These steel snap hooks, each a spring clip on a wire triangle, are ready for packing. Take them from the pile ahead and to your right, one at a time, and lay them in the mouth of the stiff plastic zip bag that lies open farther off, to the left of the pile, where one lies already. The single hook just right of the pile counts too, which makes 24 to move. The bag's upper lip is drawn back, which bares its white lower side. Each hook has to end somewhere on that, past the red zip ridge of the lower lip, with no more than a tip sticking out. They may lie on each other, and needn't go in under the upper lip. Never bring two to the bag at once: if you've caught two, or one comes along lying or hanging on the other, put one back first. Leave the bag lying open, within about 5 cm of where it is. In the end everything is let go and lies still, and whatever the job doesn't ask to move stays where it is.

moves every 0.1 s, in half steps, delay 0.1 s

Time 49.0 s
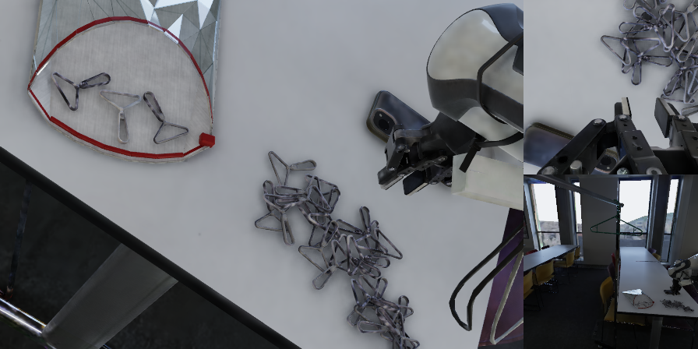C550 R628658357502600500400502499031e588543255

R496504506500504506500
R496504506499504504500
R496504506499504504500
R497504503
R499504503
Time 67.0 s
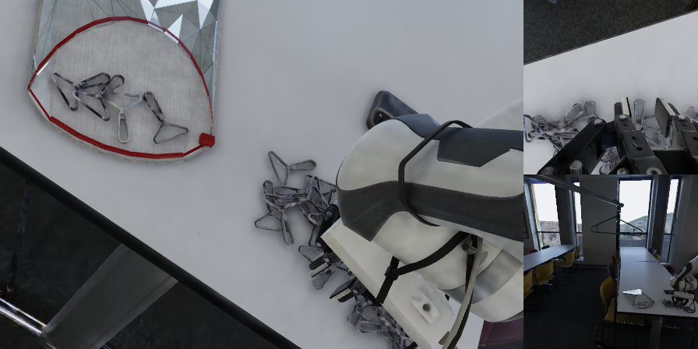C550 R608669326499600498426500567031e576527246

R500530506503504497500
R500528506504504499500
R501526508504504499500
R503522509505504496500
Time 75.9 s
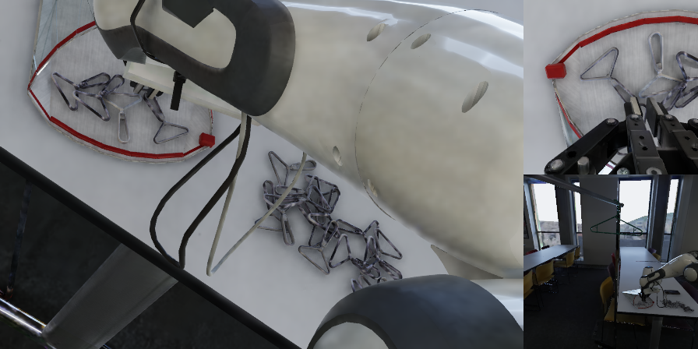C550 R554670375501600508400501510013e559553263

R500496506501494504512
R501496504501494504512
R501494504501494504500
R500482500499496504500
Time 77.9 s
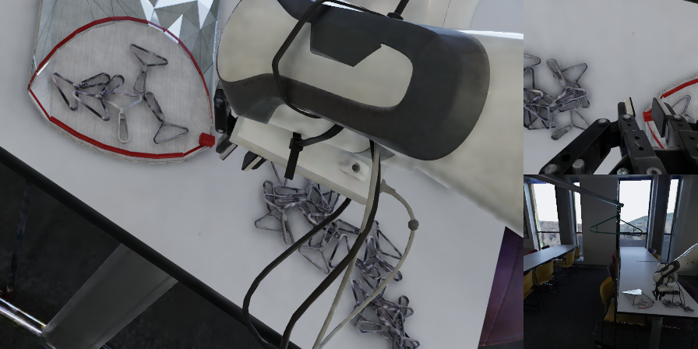C550 R578659352501600502403501524025e567531250

R565488473501516504500
R576488475501518504500
R558490477501514504500
R562490478500514506500
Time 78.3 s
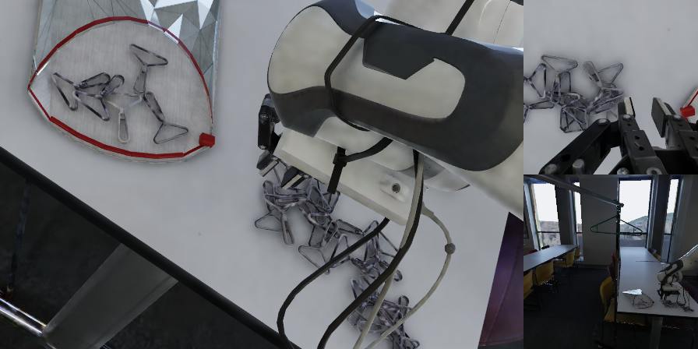C550 R589658350502600502405501531025e571531250

R564492477500514506500
R569492480498516507500
R555492482499512504500
R547494489499510504500
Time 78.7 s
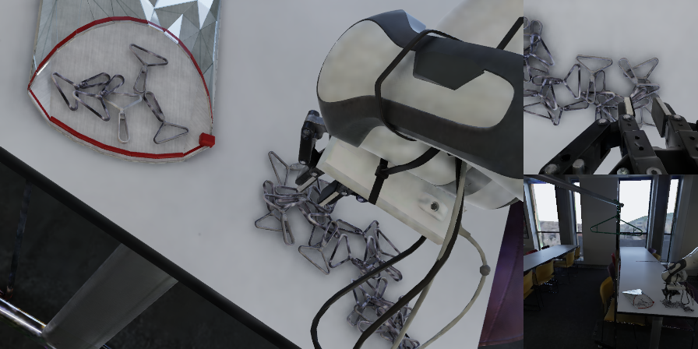C550 R599658348502600501407501537025e574531249

R538496493499510504500
R532498495500508506500
R528500496500508506500
R525502498500506506500
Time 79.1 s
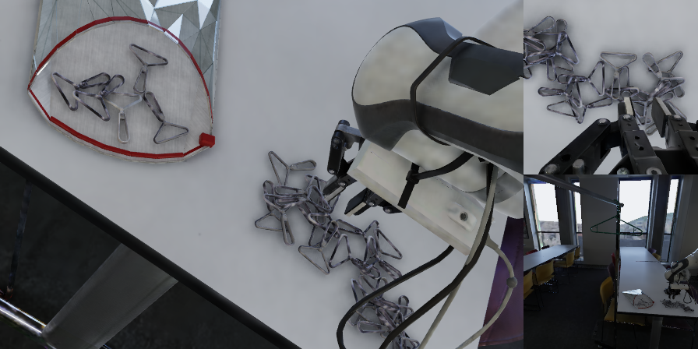C550 R608657346502600500409502542025e576531249

R517502500499504504500
R513502502499504504500
R511502502501504504500
R513502502501504504500
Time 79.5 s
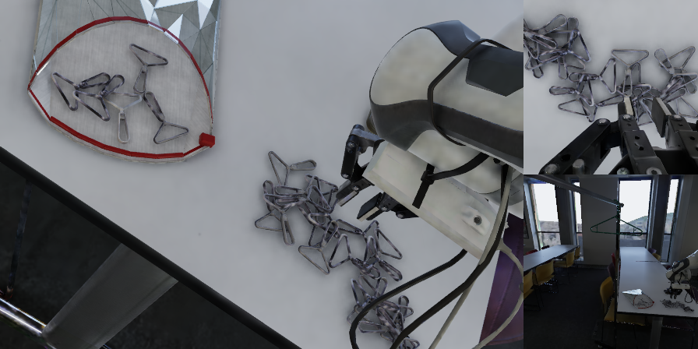C550 R612657345502600499410502544025e578531249

R515502499502506506500
R513502500502504506500
R508502499500504506500
hold
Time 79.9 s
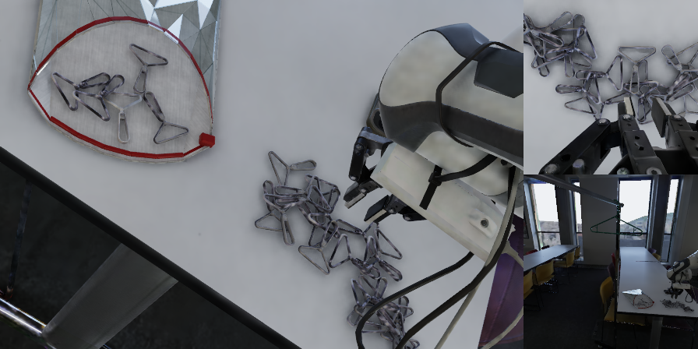C550 R614657345502600499411502545025e579532249

R497502503
R495502504
R494502502
hold
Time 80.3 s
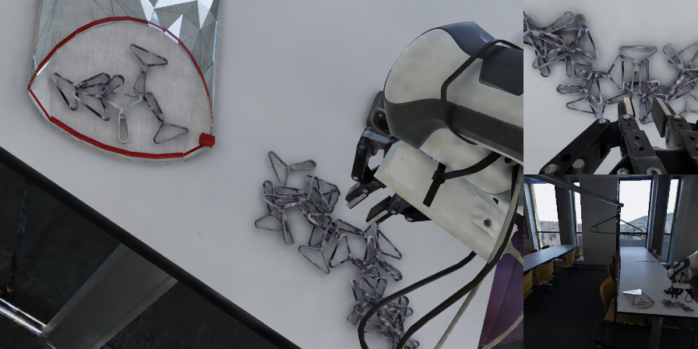C550 R614657345501600499411501546025e579532250

hold
hold
hold
hold
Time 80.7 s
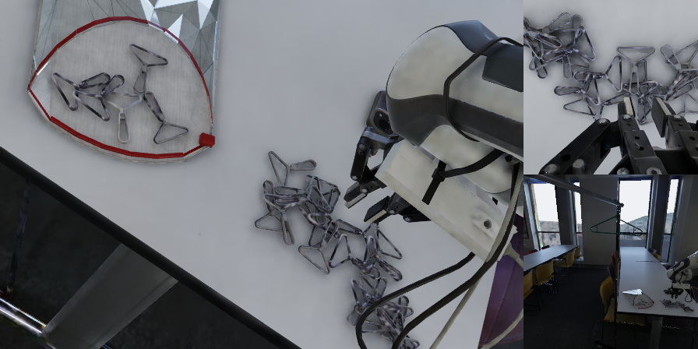C550 R614658345499600499411500546025e579532250

hold
R496506495
R494514489
R491528482
R487538477
R487546477
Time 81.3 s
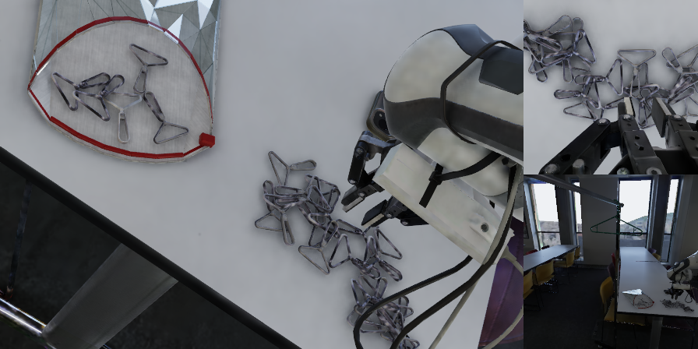C550 R614660344499600498411500546025e579533250

R488546483
R490540489
R492534494506498498500
R492528496506498498500
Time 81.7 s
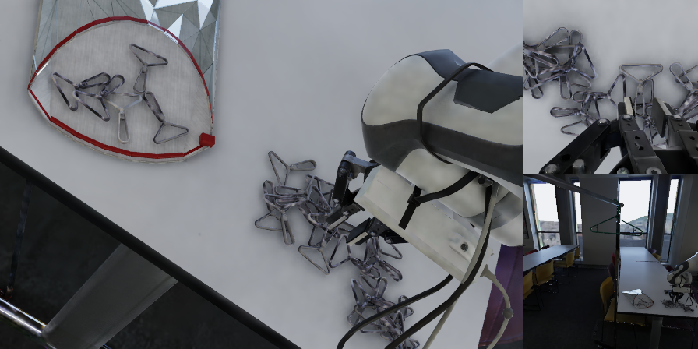C550 R613666342499600497411500546025e579534251

R493524498506498498500
R491518499
R492516501
R492516501
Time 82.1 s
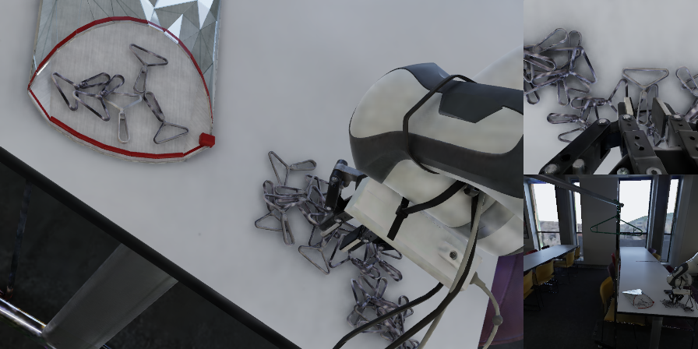C550 R613669341499600497411501546025e579536252

R492514501
R492514501
R492510501
R492508503
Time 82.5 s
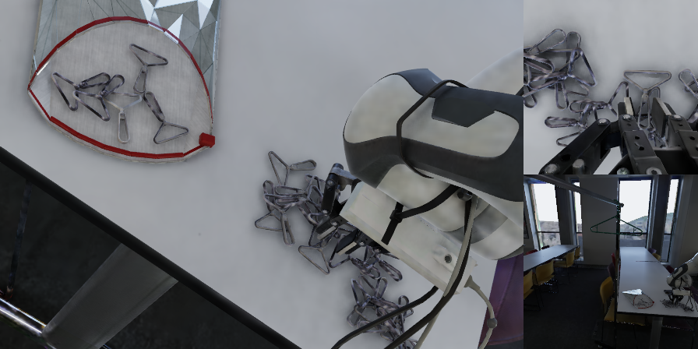C550 R613671341500600497411501545025e579537253

R492506503
R491504503
R491502503
R492502503
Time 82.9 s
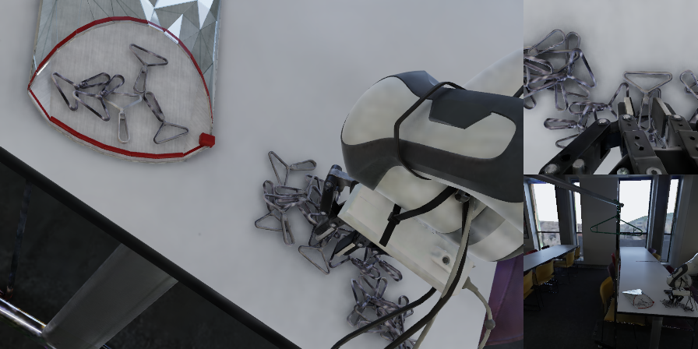C550 R613672341500600497411501545025e579537253

R494502500
R495502498
R497500497
R499496496
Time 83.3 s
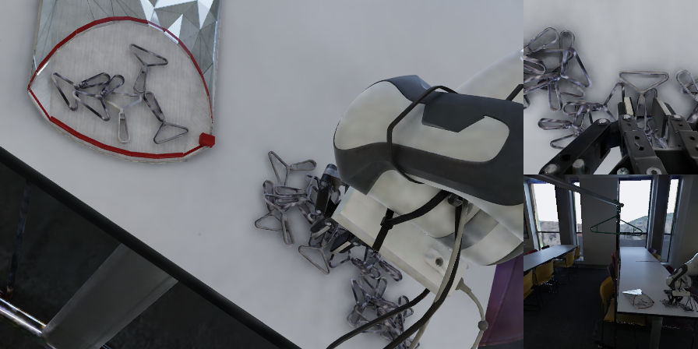C550 R612672342500600499411500545025e579537253

R501494497
R501494497
R501494497
R499494498
R499494498
R497494499
R499496496
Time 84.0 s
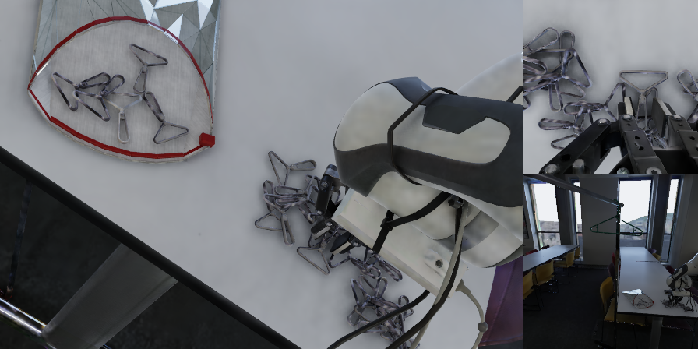C550 R612672342500600500411500545025e579537253

R499498496
hold
hold
hold
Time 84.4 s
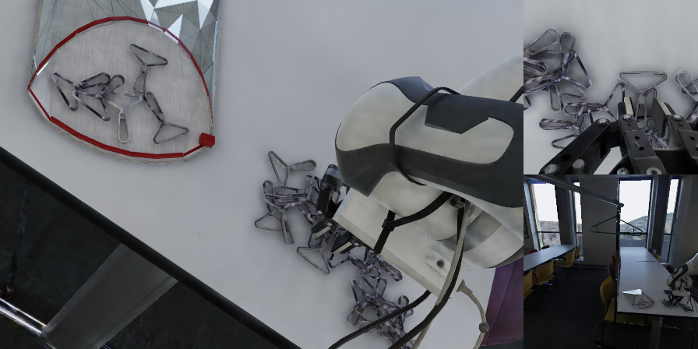C550 R612672341500600500411500545025e579536253

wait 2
R500500500500500500476
R500500500500500500476
R500500500500500500479
R500500500500500500489
